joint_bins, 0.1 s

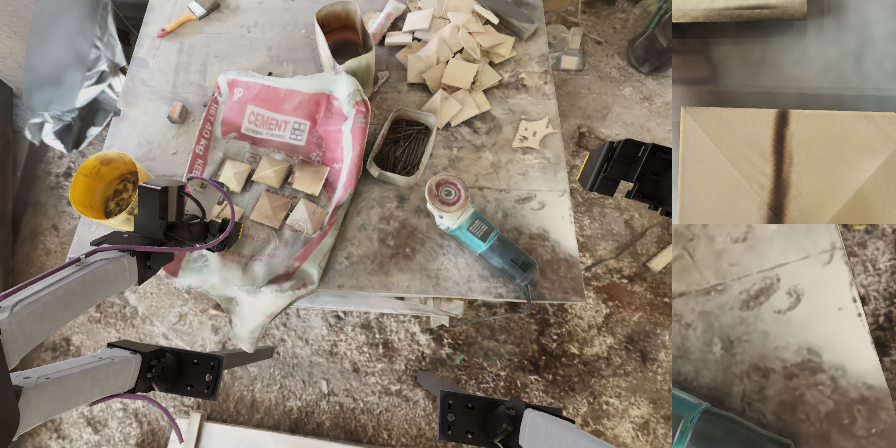R joints -11 87 99 -73 0 2, 344 -377 291, 47 -9 -88, -22 -98 -1, 93. L joints -4 82 30 -6 4 10, 307 274 33, 53 -11 -84, -26 -97 -3, 65. Camera 110 -46 716, 30 10 -95, 14 -99 -6

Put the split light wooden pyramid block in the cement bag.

128 128 128 128 128 128 254 128 129 128 128 128 128 67
